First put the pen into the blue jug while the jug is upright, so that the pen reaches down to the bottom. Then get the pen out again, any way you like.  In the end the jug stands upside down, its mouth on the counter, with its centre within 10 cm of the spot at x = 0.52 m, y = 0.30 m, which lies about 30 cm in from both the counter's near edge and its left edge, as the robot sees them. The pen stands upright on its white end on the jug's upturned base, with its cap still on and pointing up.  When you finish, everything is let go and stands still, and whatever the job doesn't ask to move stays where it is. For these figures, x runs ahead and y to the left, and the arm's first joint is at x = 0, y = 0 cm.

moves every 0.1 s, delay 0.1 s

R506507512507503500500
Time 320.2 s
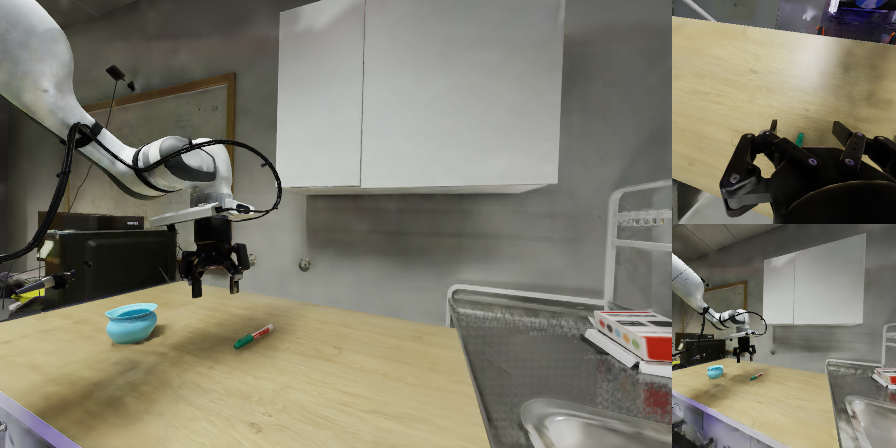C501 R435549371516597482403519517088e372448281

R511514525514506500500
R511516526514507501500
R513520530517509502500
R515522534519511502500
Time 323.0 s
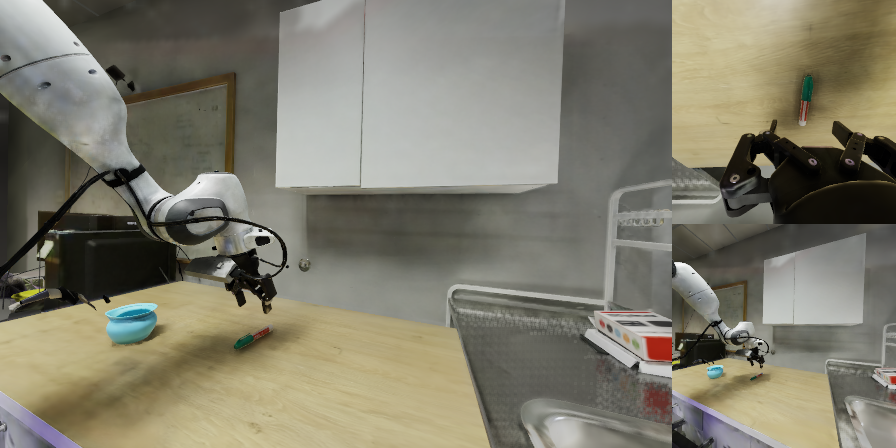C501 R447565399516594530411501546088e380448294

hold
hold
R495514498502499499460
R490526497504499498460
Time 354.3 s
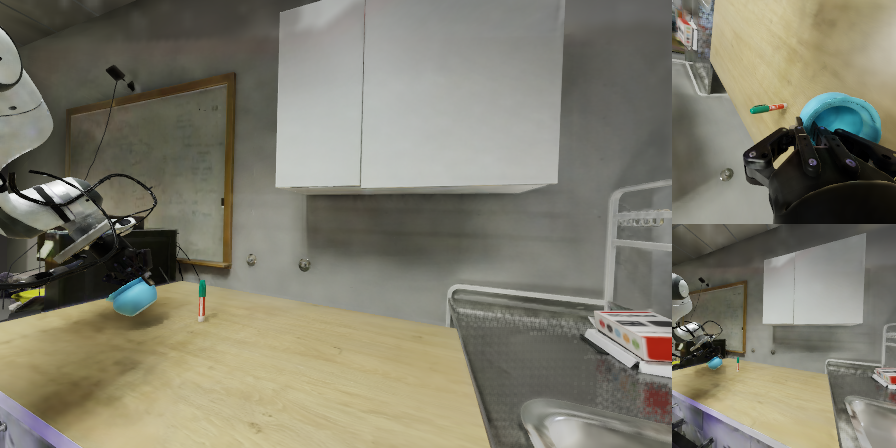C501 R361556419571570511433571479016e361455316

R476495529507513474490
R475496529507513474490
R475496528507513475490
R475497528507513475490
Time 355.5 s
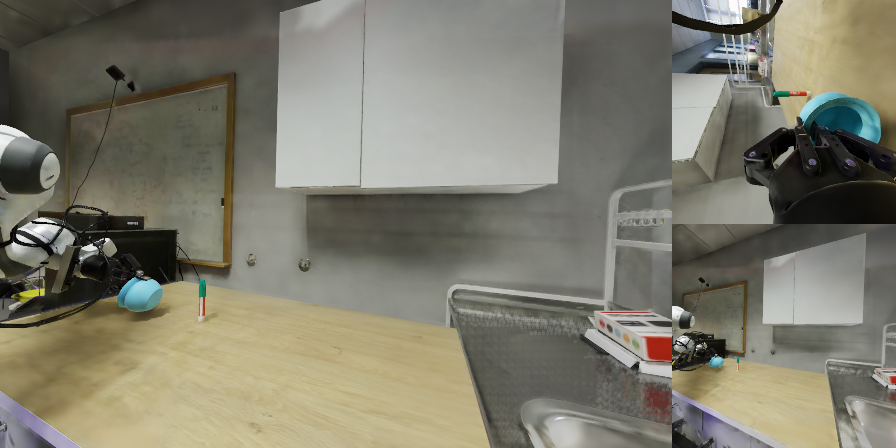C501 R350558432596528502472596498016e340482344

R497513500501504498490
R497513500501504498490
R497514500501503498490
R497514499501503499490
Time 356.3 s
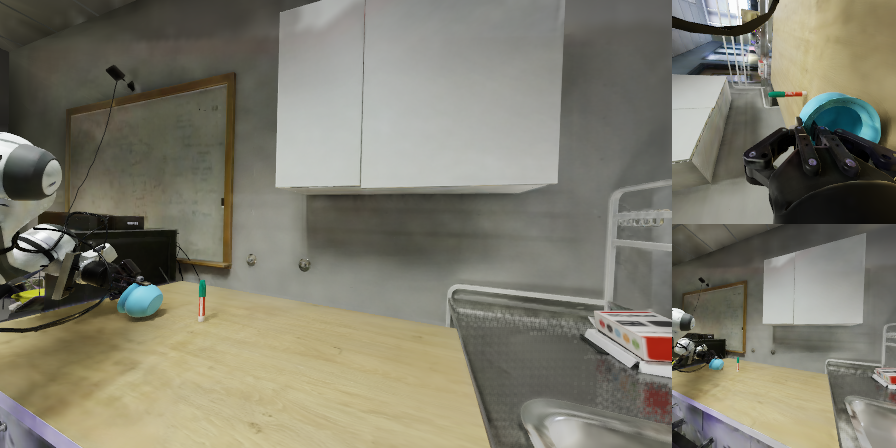C501 R350561432596527502473596499016e339485345

R497507500501503499490
R497507500501503499490
R497506500
R498504499
R498502499
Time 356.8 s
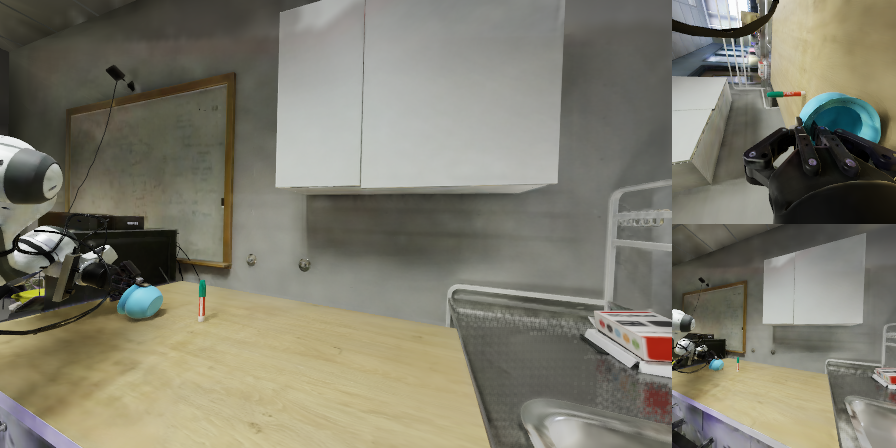C501 R349563432597526501474597500016e339486346

hold
hold
hold
hold
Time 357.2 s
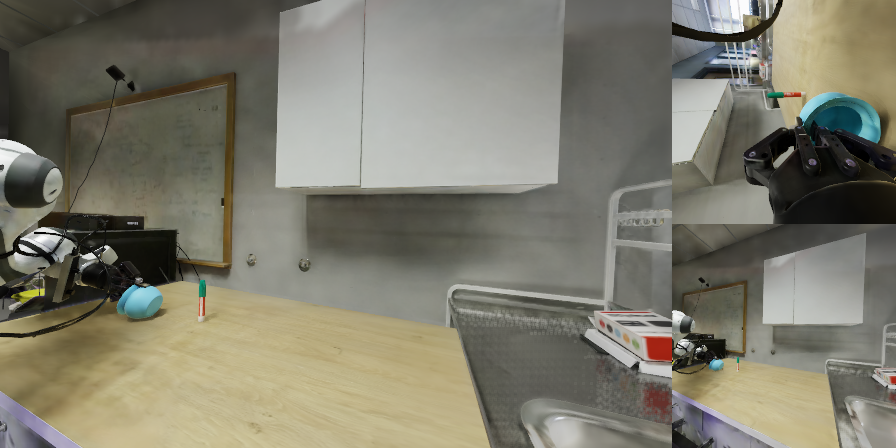C501 R349563432597525500475597501016e338488347

R500501499
R500501499
R500501499
R500501499
R500501499
R500501499499500501525
R500501499499500501525
R501501499499500501525
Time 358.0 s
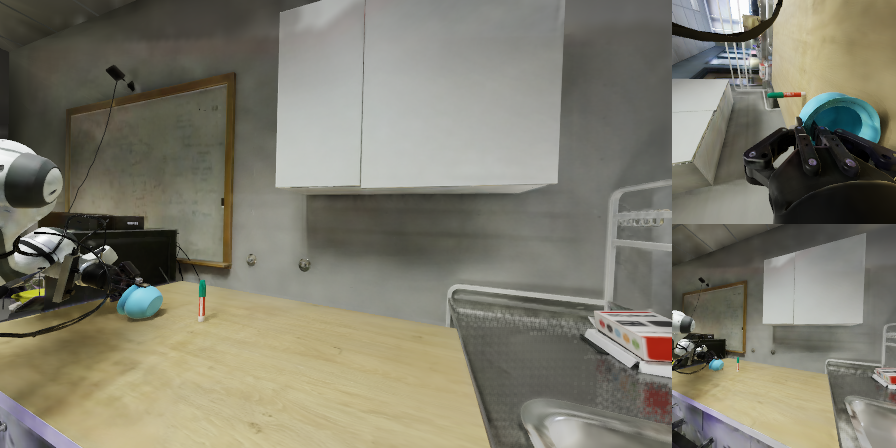C501 R349563432597526499474597500025e338488347

R501500500500499500515
R501499501500499500505
hold
hold
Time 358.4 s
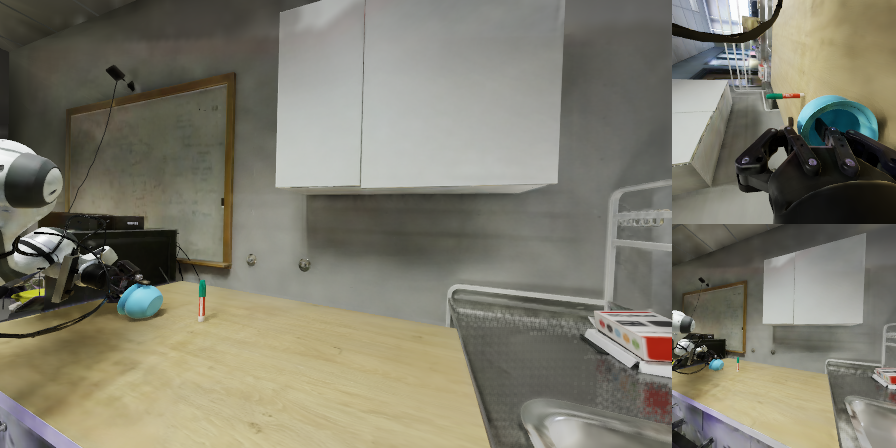C501 R348564432596526499474596500040e338488346

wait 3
R501499501
R502499500
R490495500
R478492500
R469489500500499502500
R464487500500500504500
R471486499499501510540
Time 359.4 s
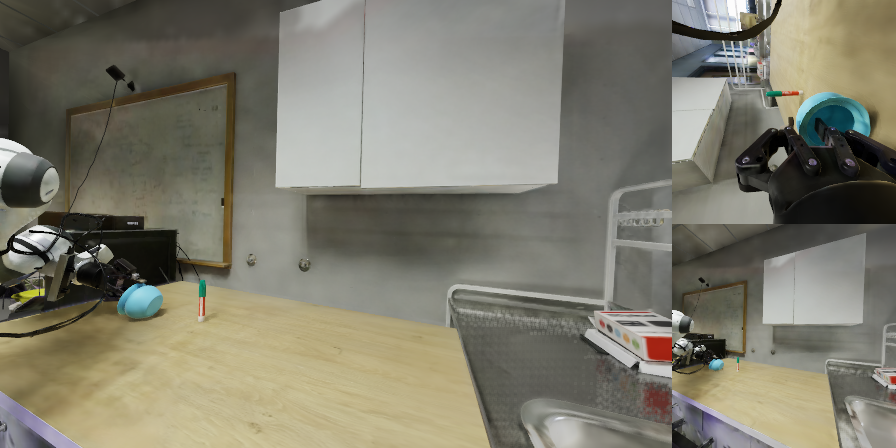C501 R343562433596528503472596501040e337487346

R481487497498503516540
R490487497498503522540
R496487499498502526535
R500487499498502528525
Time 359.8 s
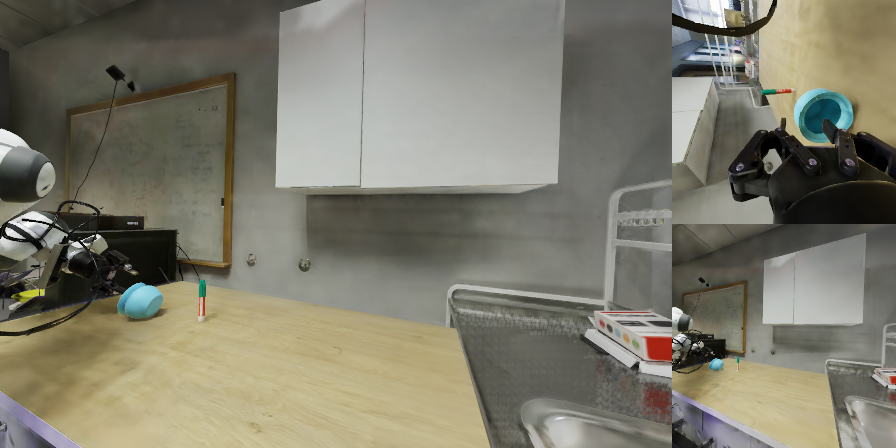C501 R337558433590544501456590501073e339482343

R502487496498501528515
R502489493498500528505
R501490492498499528500
R503494491498499528500
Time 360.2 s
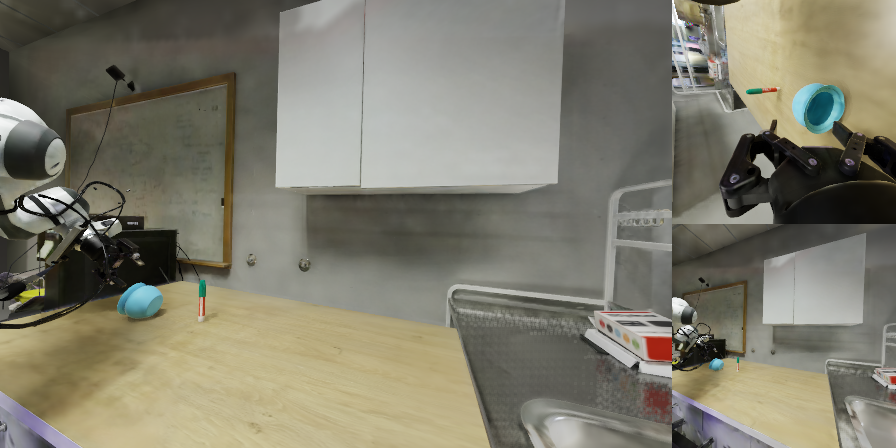C501 R338554435573568500432573501089e349473339

R505497490499499527500
R509502490499499527500
R512505490499499527500
R513507489498499527500
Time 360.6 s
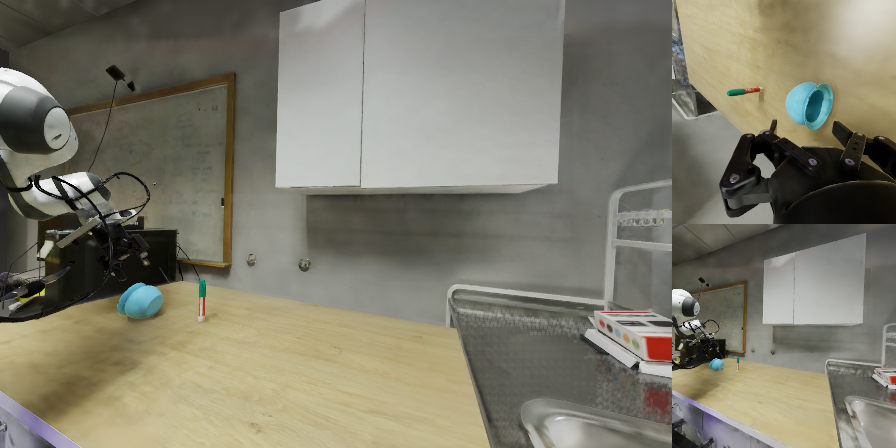C501 R340554435551586501414551501089e359464332

R514507489498499527500
R513507490499499527500
R511507490499499526500
R510507490499499526500
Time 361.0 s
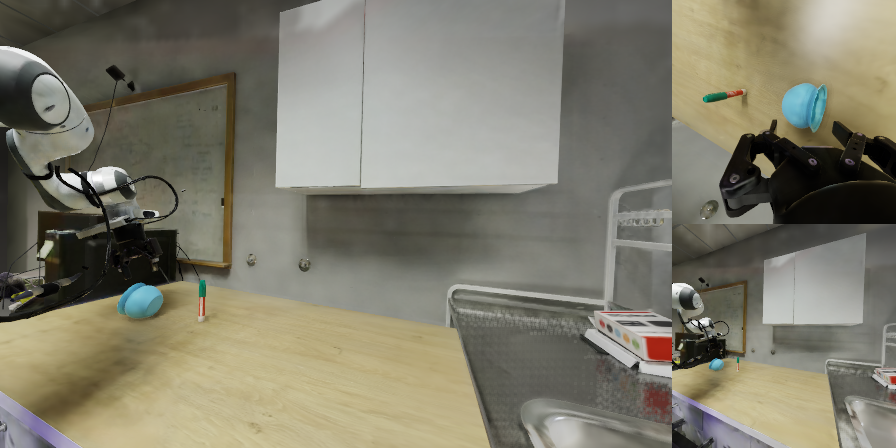C501 R345556434524597500403524501089e367459325

R509506491499499527500
R508506492500499525500
R507505493500499522500
R504504493500499519500
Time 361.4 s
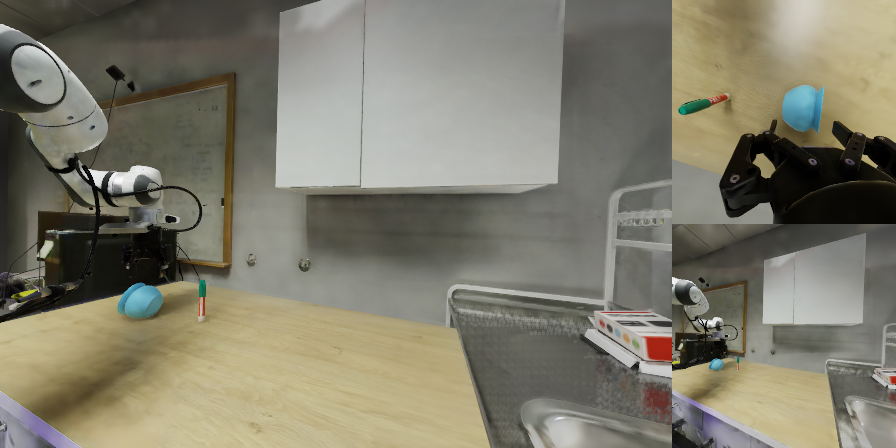C501 R349557434499600500400499502089e371456321

R501504494500498518500
R500503495500498518500
R500503496500498518500
R499502497500498514500
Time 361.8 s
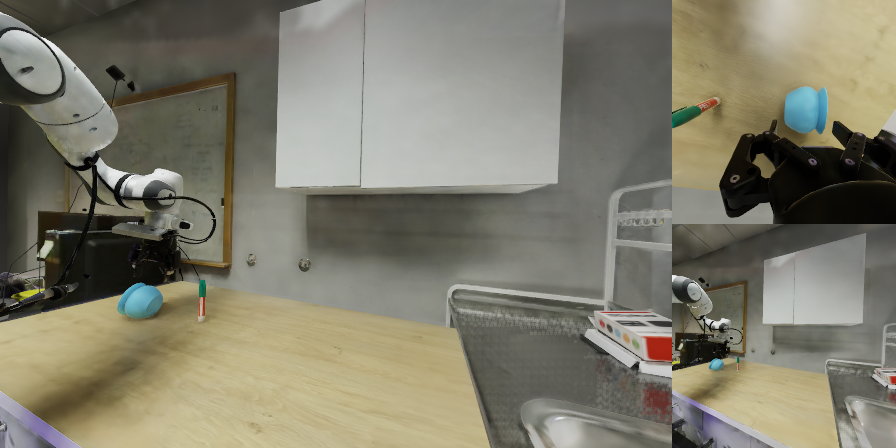C501 R351558433481598500402481502089e374455319

R497501497500498509500
R494500498500498505500
R491500498500499503500
R490500498
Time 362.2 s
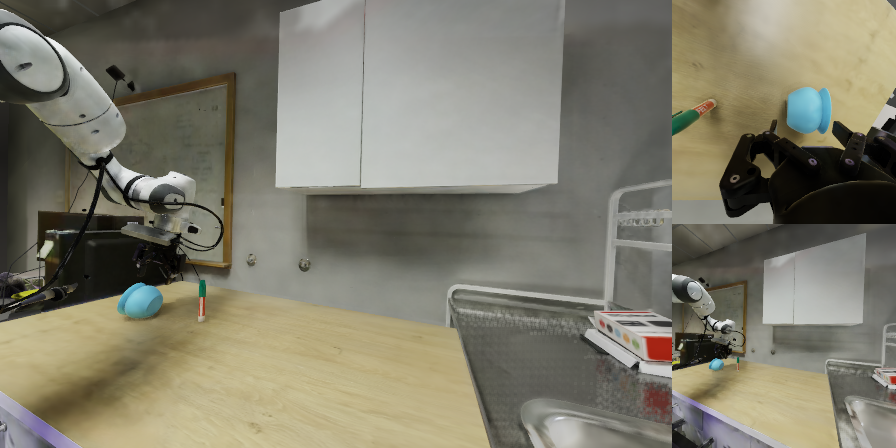C501 R353559433475597501403475501089e375455319

R491500498
R494500498
R498500499
hold
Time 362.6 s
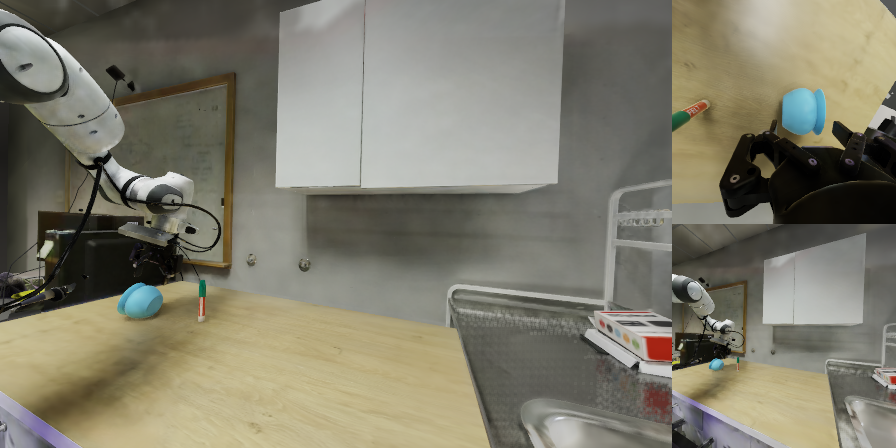C501 R350559432474596500404474501089e375455319

hold
hold
hold
hold
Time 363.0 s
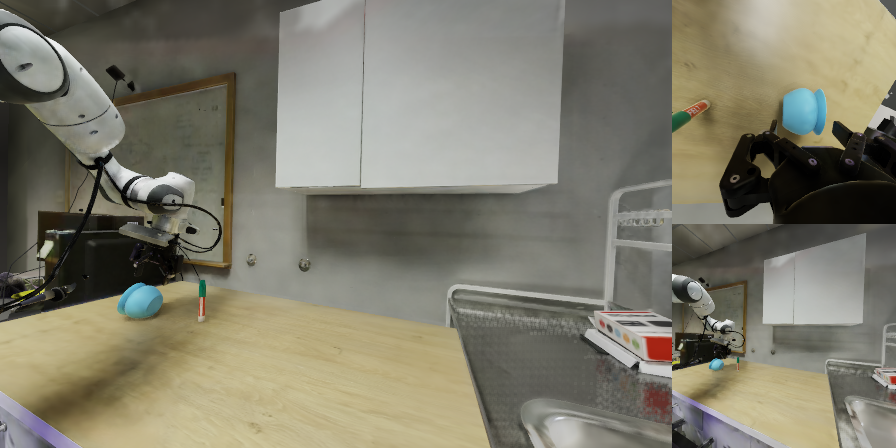C501 R351559432473596500404473501089e375455319

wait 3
R497507500
R494514501500502500500
R493520502
R492524502
R491525503
R491526504
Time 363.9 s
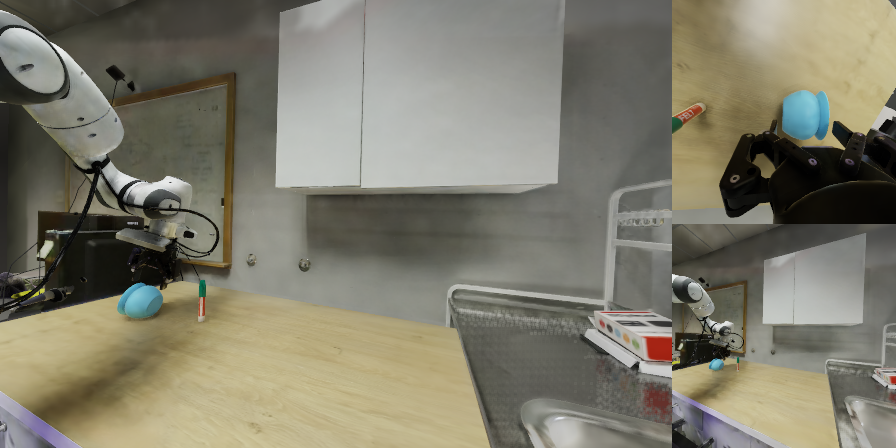C501 R350564431474596501404474501089e375455320

R491523505
R492520506
R493514506
R495509506
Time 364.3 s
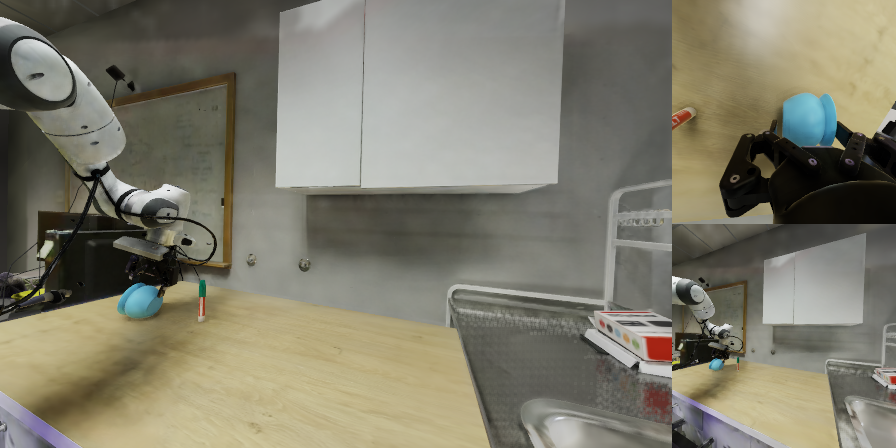C501 R348569431473596501404473501089e376456322

R496506505499502499460
R496504505499502499460
R497504505499501499460
R499503504499501499460
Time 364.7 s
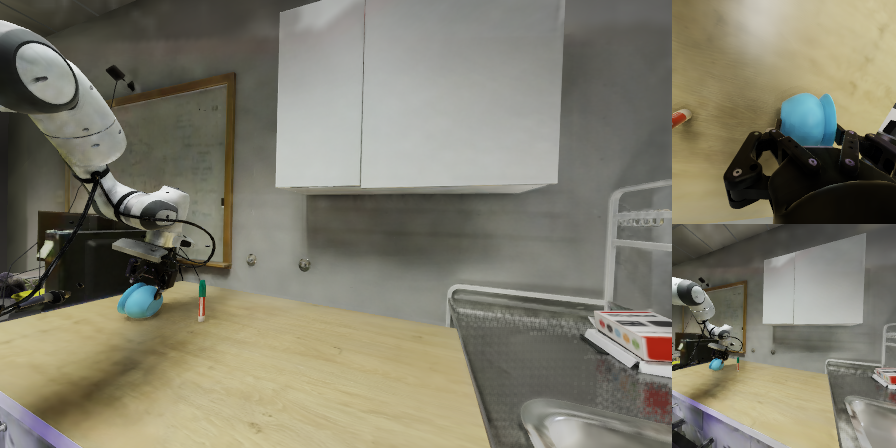C501 R347570431473596501404473502076e376457322

R501503504499500499460
R502503504499500499460
R502503504
R503503503
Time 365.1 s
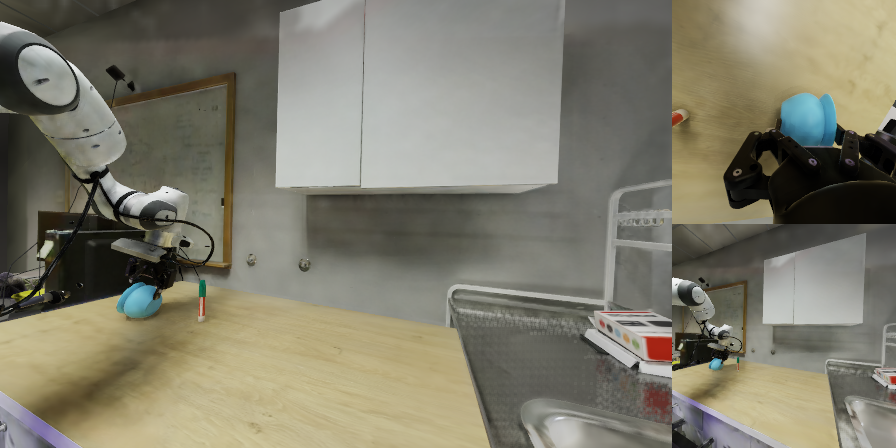C501 R346570432473596501404473503076e376457323

R503503501
R503503499
R502490497499500498490
R502477497499500497490
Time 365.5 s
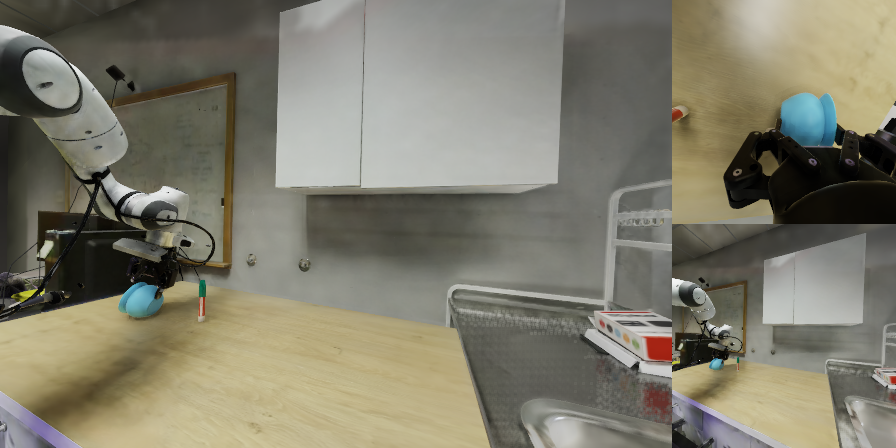C501 R347570433474596502404474503076e375457324

R503474496499500491490
R502472496499500485490
R501475495499500479490
R500479493499500476490
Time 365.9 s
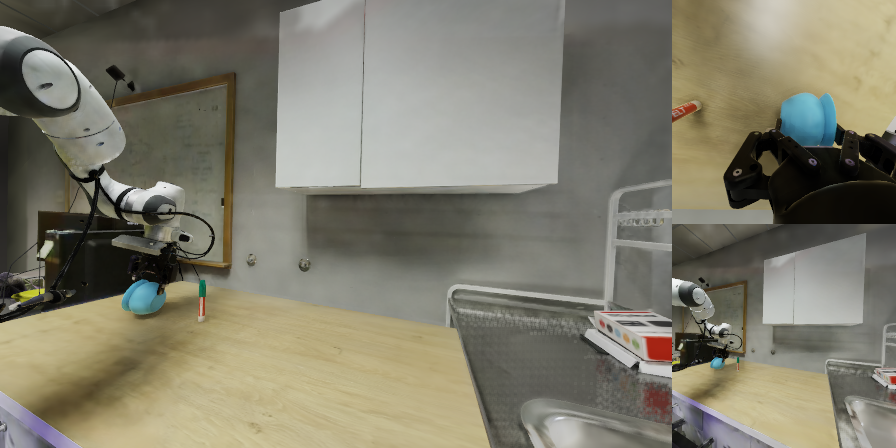C501 R348566434486599500401486502076e374457324

R500482493499500474490
R502484493499500473490
R503485495499501473490
R503487497499501474490
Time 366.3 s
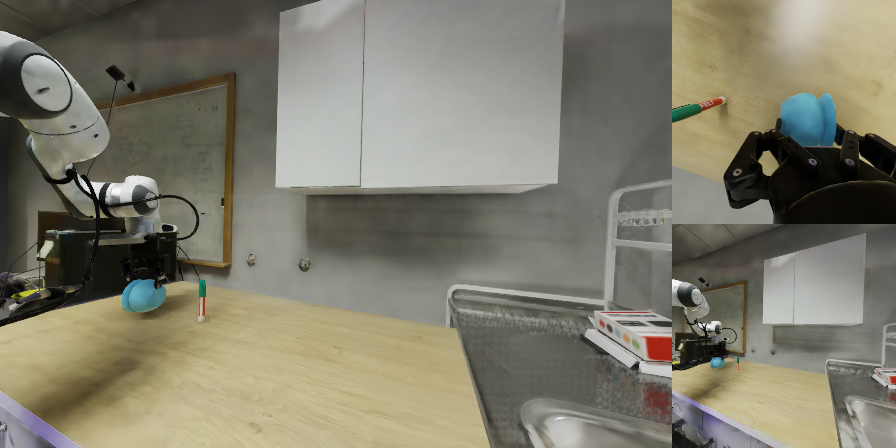C501 R348564432515599500401515502076e369458324

R503489499499501474490
R503490500499501474490
R503490500499501473490
R502489500499501473490
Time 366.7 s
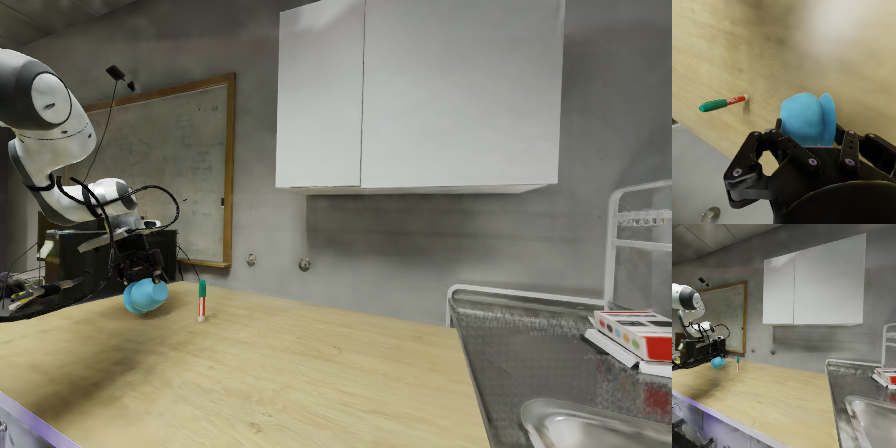C501 R349563432542591500409542502076e364461328

R501489500499501473490
R501488500499501474490
R501488500499502474490
R501488500498502474490
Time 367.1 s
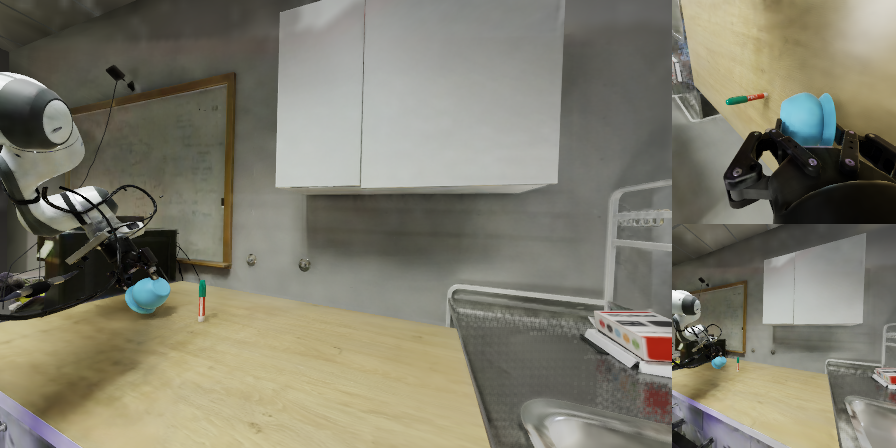C501 R350562432566575500425566502076e357466334

R501489500498502473490
R500489500498502473490
R499491499498502474490
R499491499498502475490
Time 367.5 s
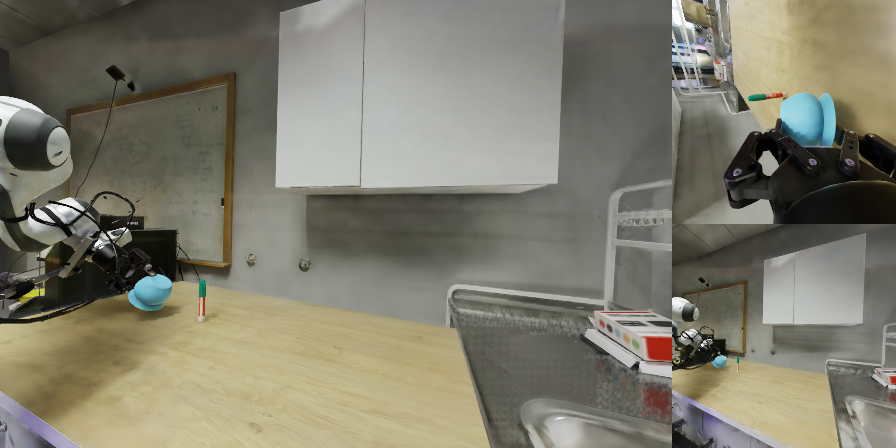C501 R350561432585553500447585502076e349474340

R499497499498502480490
R500503499498502485490
R500509498498502492490
R501510498498503497490
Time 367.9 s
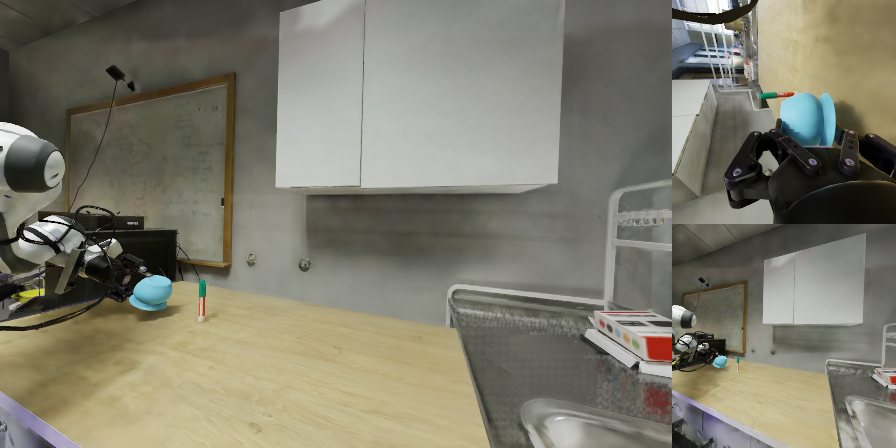C501 R350564432593536500464593502076e342482344

R502508497498503499490
R502501497498503500490
R501499497498502501490
R500499496
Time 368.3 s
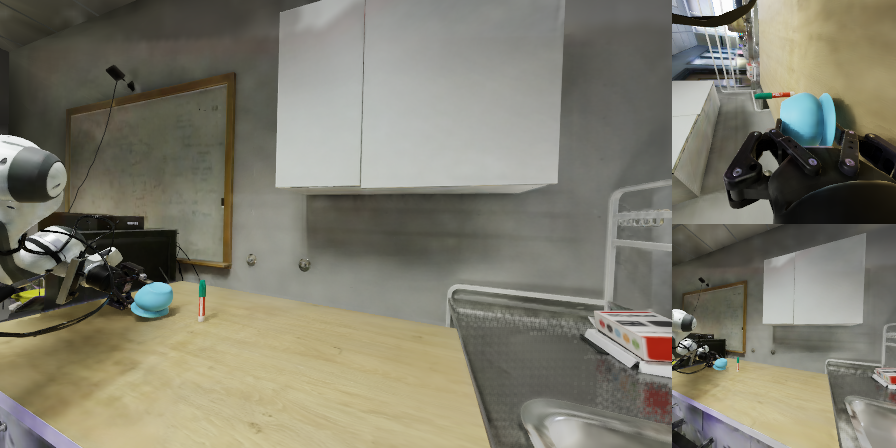C501 R350569433594535499465594502076e341485346

R499500496
R499500496
R499502496
R499504496498501501490
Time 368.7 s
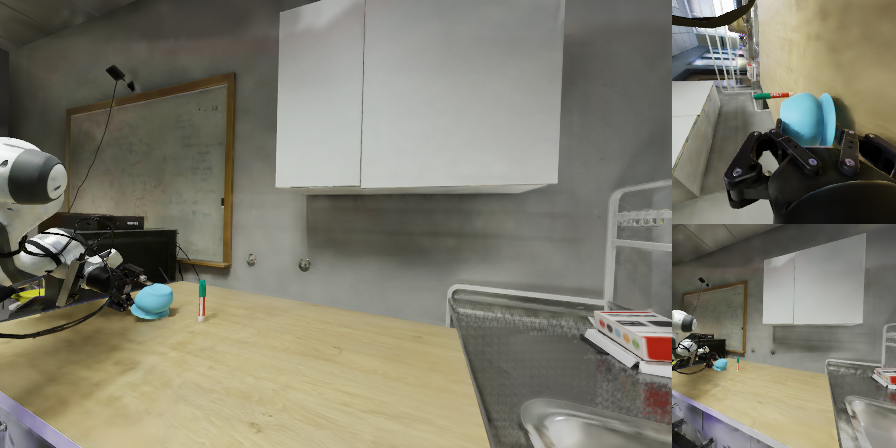C501 R350569433594534499466594502076e340486347

R499505496498501502490
R499505496497501502490
R499504497497502502490
R499504497497502503490
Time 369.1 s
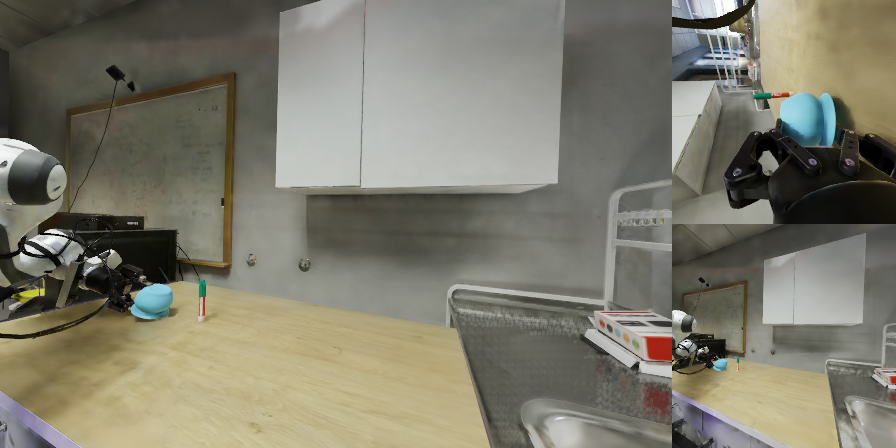C501 R350570433594533500467594503076e340487347

R499504497497502503490
R499504496497502503490
R499504496497501503490
R499504496497501503490
R499504496497501503490
R499504496497501503490
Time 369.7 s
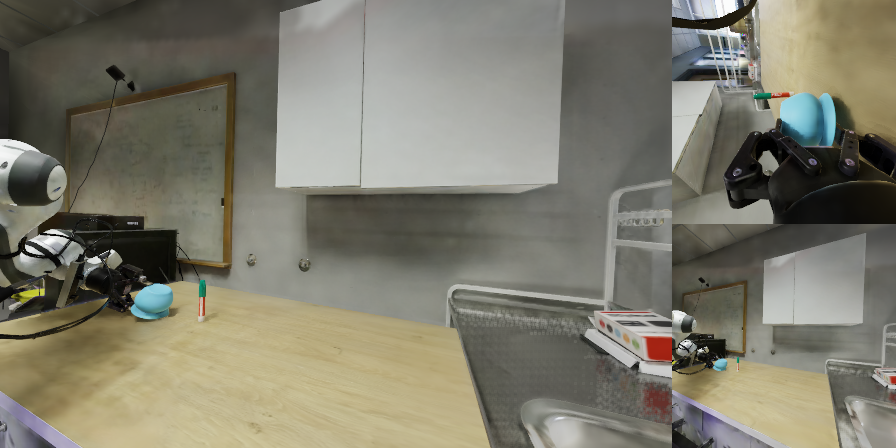C501 R350570433594533499467594502076e340487347

R499504496498501503490
R499505496498501502490
R499505495
R499505495
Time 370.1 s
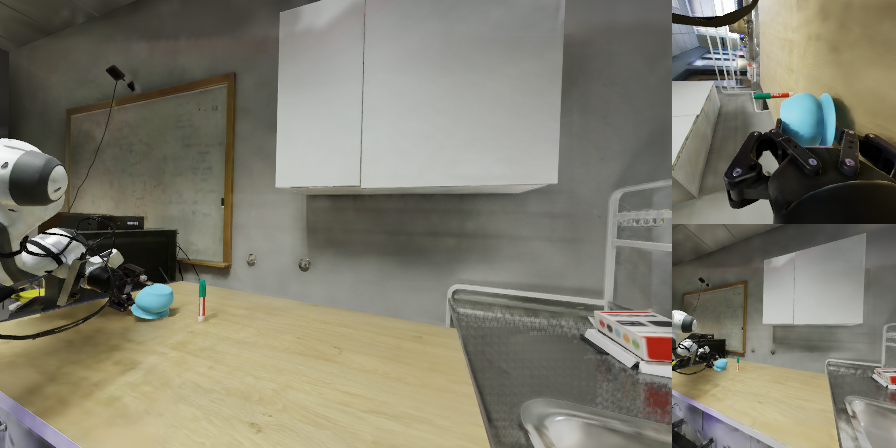C501 R351569433594534498466594501076e340487347

R499505495
R499503495499501501514
R499502495499501501513
R499502495499501501513
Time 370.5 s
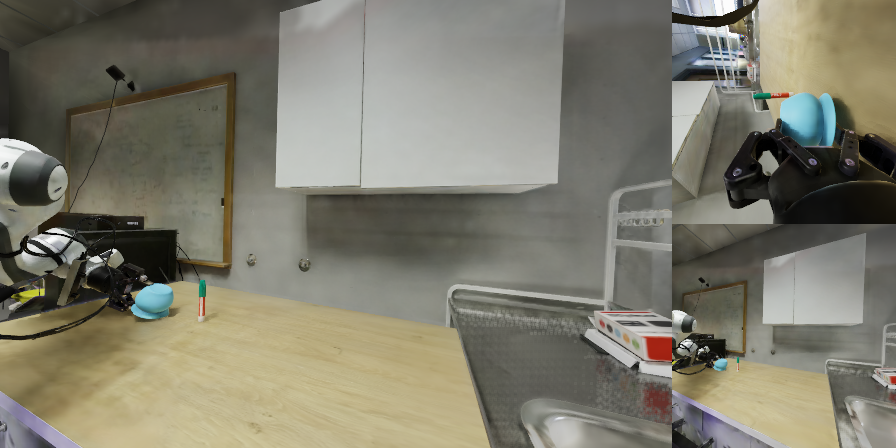C501 R350570432594535497465594501082e340487347

R499499498500500500506
R493494502
R487492504
R481492504
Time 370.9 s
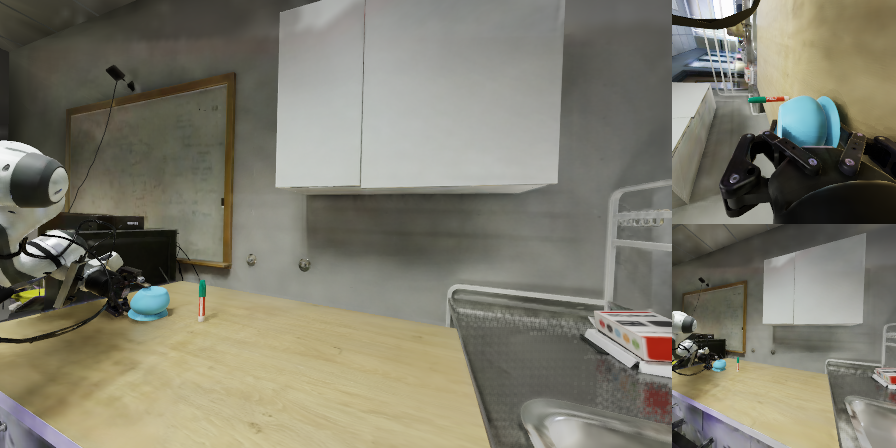C501 R349572431593537496463593500089e340488348

R478492503
R475490502
R472487501501500497500
R470475500502500497500
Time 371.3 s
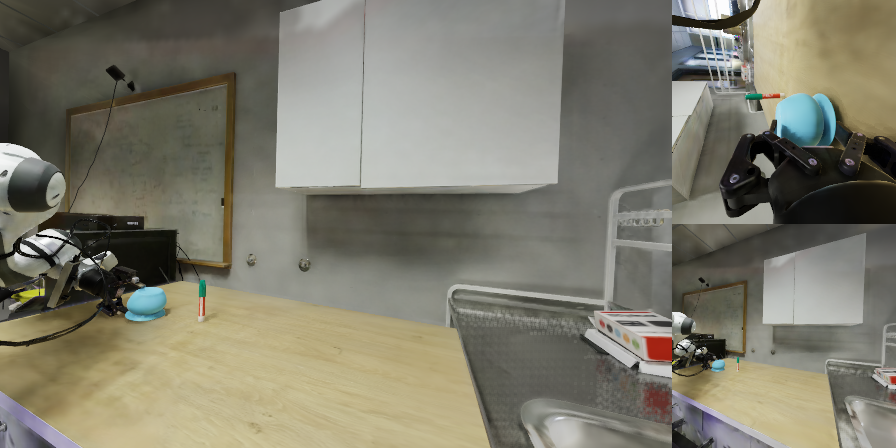C501 R342573432592538497462592500089e337490348

R469463500502501497500
R482447499507503500460
R496436498512505503460
R515431496517507506463
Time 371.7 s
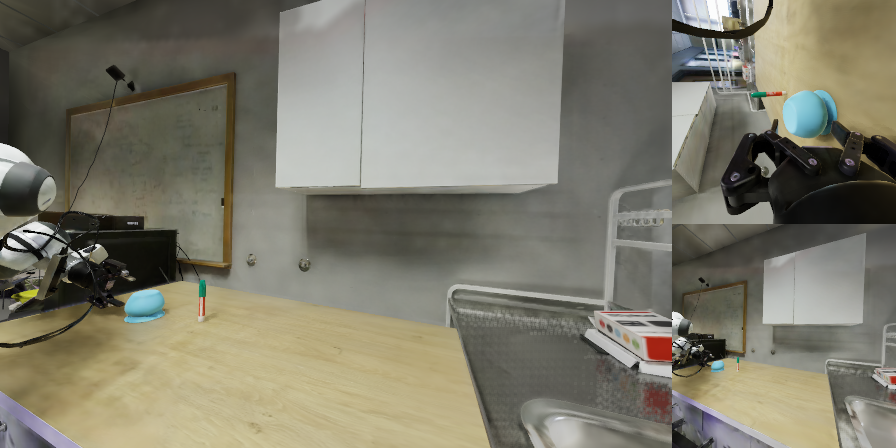C501 R335564433592540498460592504075e336489346

R530427492521508508474
R540439488524509509484
R545455486525508510495
R546474484526507510500
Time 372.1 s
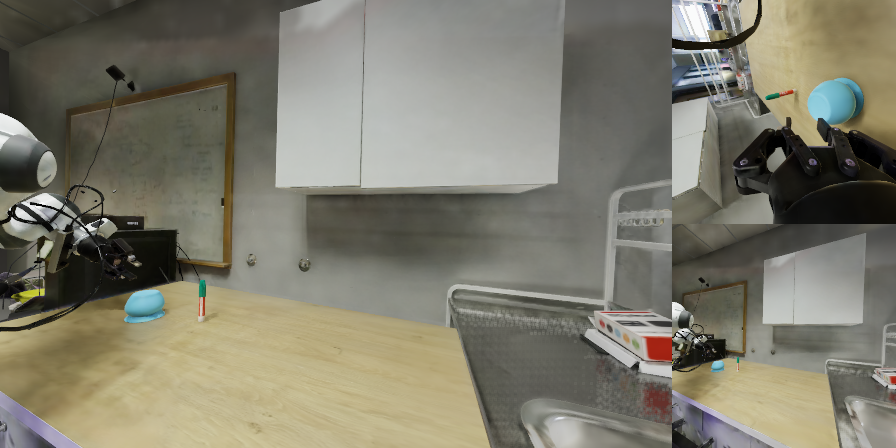C501 R342547434586550498452584526048e342478340

R546486482526507510500
R546492480526507509500
R546494479526507509500
R546494478526507509500
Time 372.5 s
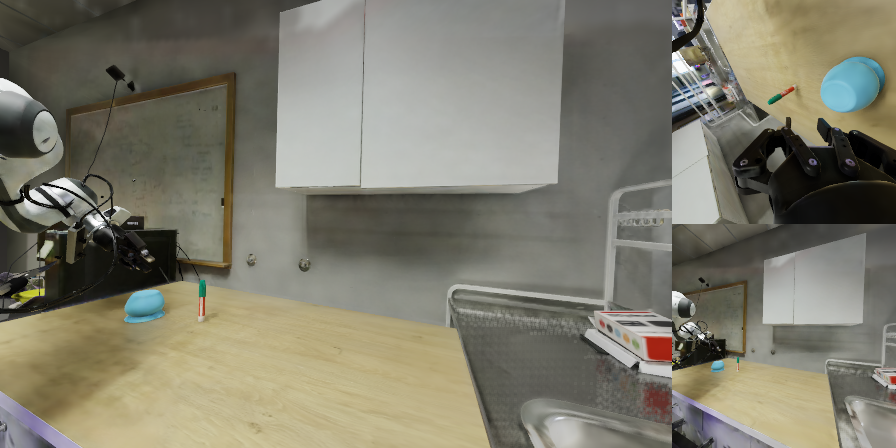C501 R353545434580560504446569549048e352466332

R546493478525507510500
R546493477525507510500
R545493477525508511500
R545498476525508511500
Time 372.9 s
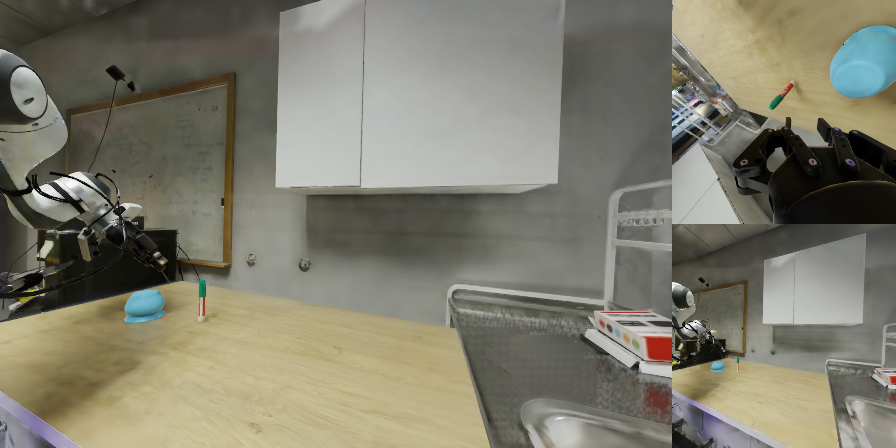C501 R364545433573567513444548567048e360457321

R544502476525508511500
R541514477524507510500
R538522478522506508500
R533525480519504505500
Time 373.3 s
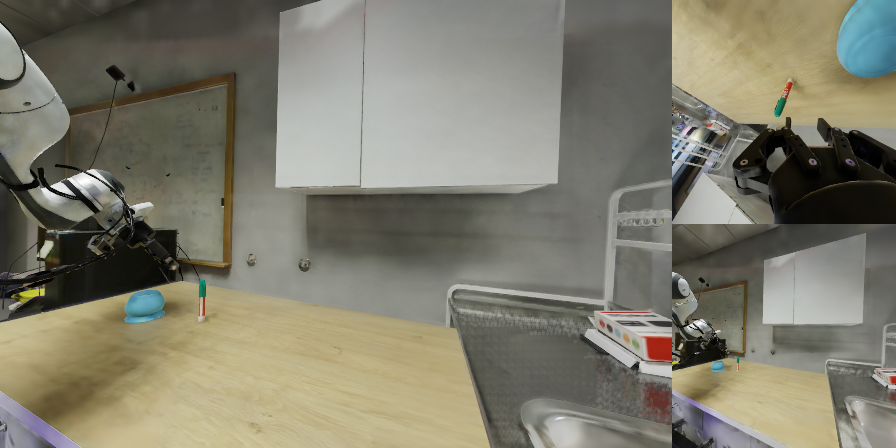C501 R375548431566572522446524581048e365453312

R526526482515503504500
R521522484513502503500
R517517486511501502500
R514512487509500501500
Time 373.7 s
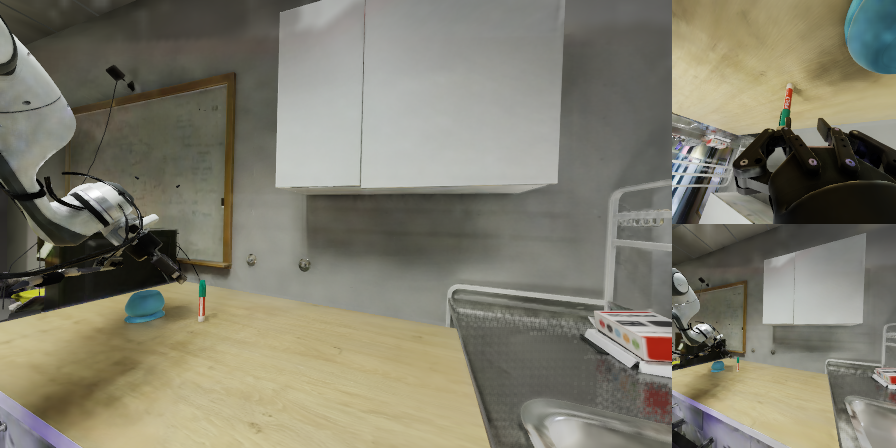C501 R381557429563573528449510586048e368451310

R512509488508500500500
R511506488507499500500
R510505489506499500500
R510505489505499500500
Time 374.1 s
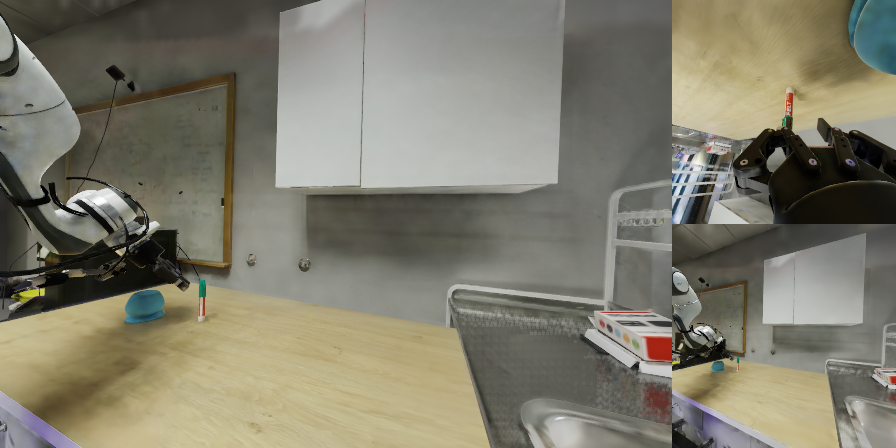C501 R384560429561572531451505587048e369451309

R510505489505499499500
R509504489505499499500
R508502490504499499500
R506501490503498499500
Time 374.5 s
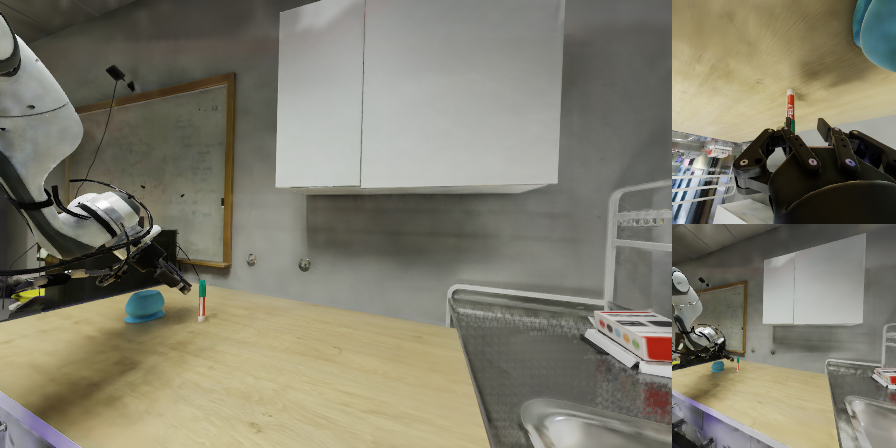C501 R385562428561572532452502588048e369451309

R505499491503498498500
R504498491502498498500
R504498490502498498500
R504498490502498498500
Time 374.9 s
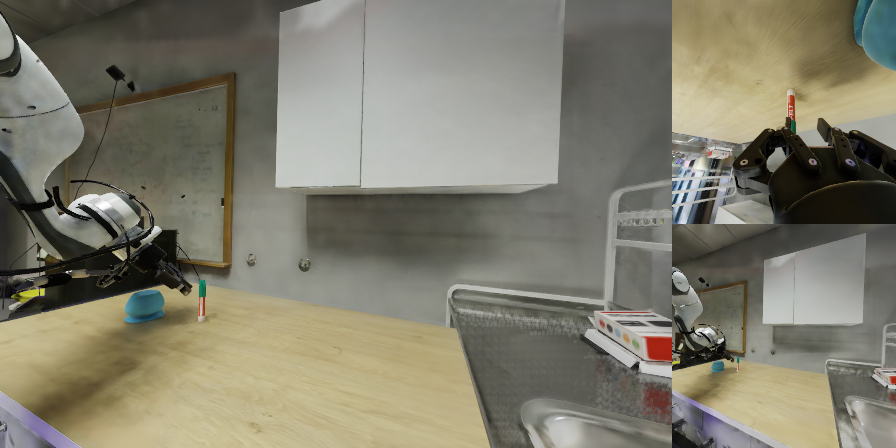C501 R385562428561572533452501588048e369451309

R503498491502498498500
R502497493
R501497496
R500498498
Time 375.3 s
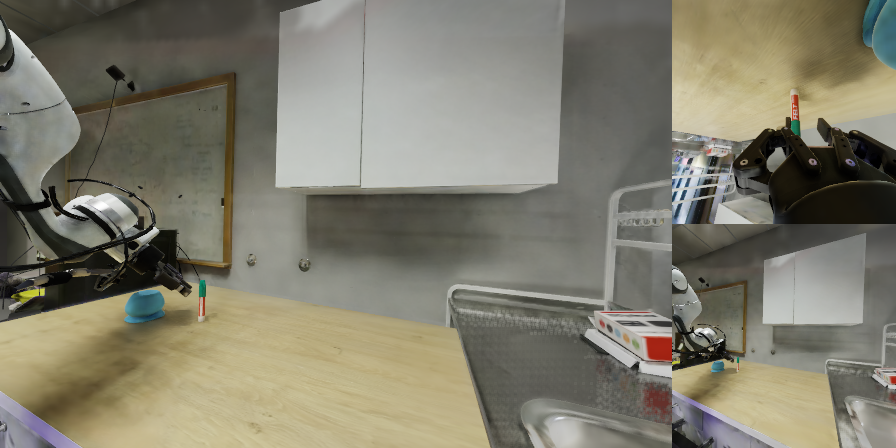C501 R387562426562571535450500587048e370451307

hold
hold
R499501502
R499501502
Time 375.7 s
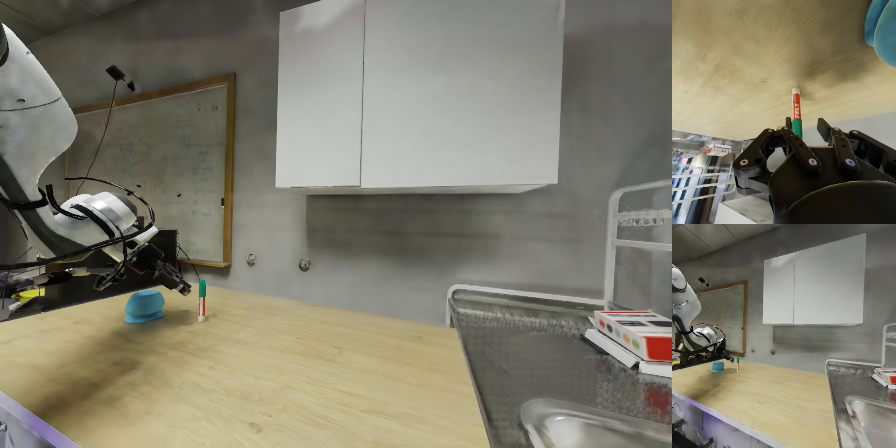C501 R387561425562570535450500587048e370450306

R499501502
R500501502
R500501502
R500501502
R500501502
R505506503500500500494
R511510503500500500494
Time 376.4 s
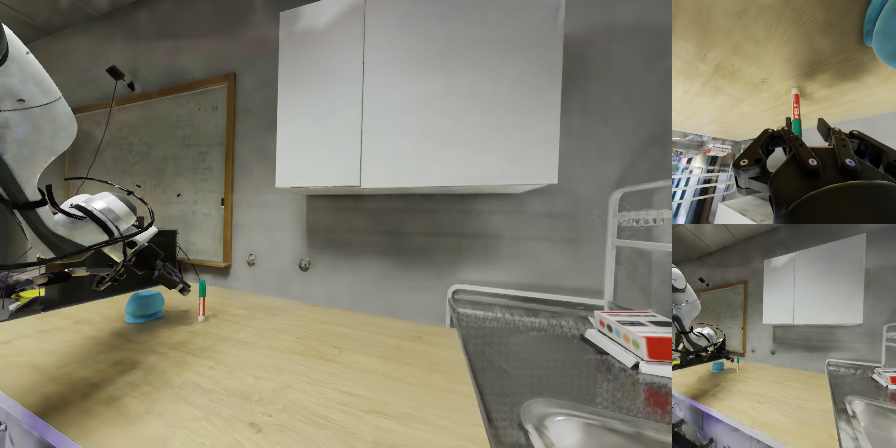C501 R387562425562570535450500587047e370450306

R516515505500500500495
R519519505
R520522508
R521524510
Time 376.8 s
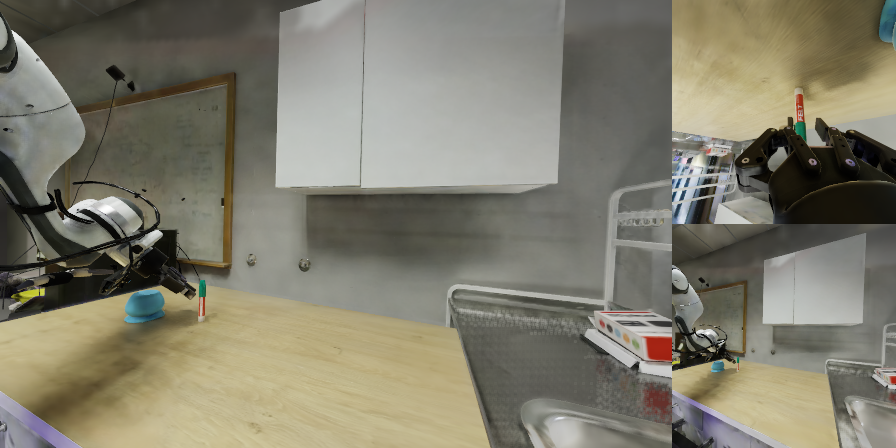C501 R391566426562570535450500587042e370451309

R518521511
R516518513
R510511512
R505506510
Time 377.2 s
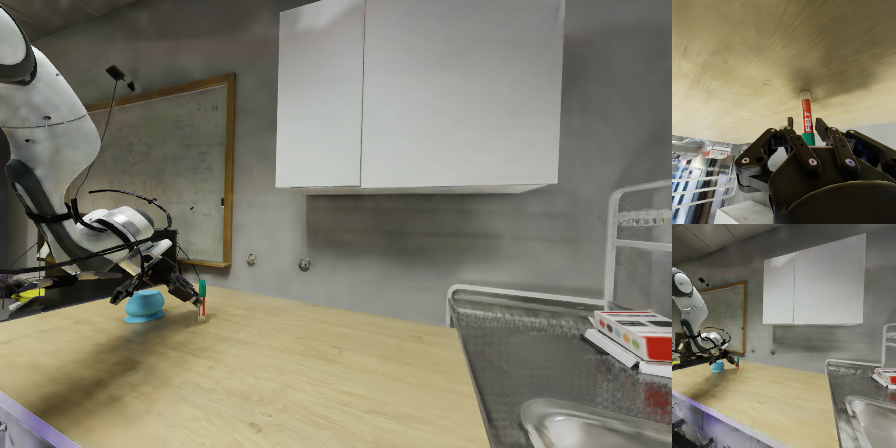C501 R396571428562570535450501587042e371453313

R502503508500500501460
R501501506500500501460
R501500505500500501462
R501501503500500501472
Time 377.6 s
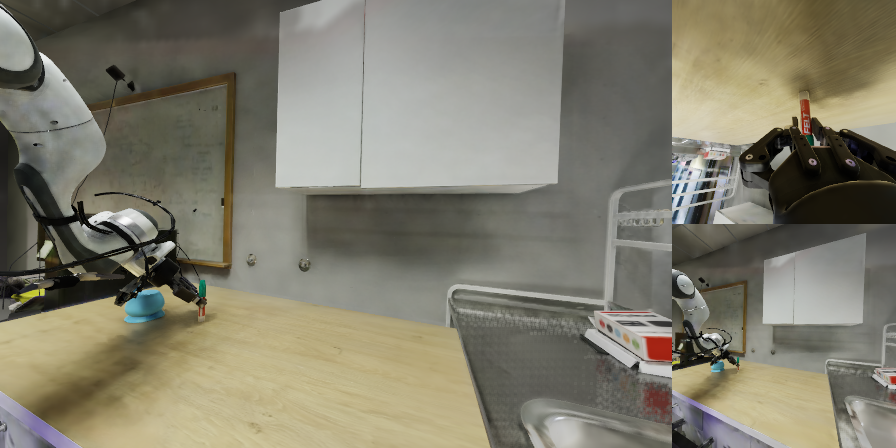C501 R397572429562570535450500587018e371453315

R500501501500500500483
R499501500499500500483
R499501499499500500483
hold
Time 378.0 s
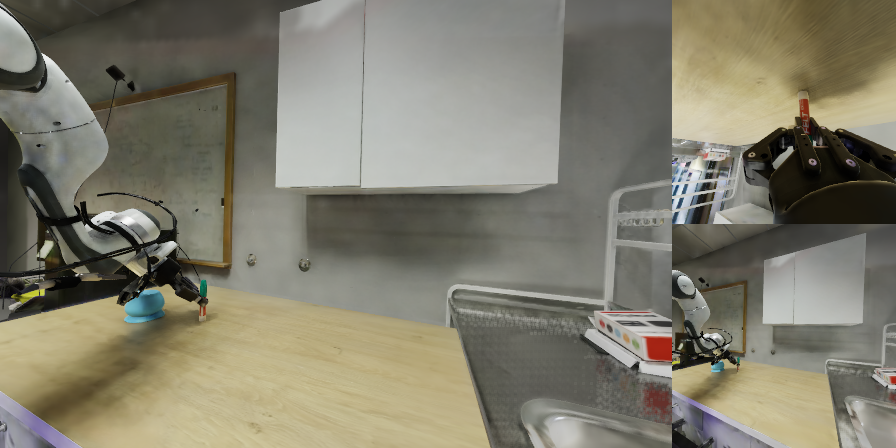C501 R397572430561571535451499587018e371453315

hold
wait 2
R497487498
R494474499
R482461500
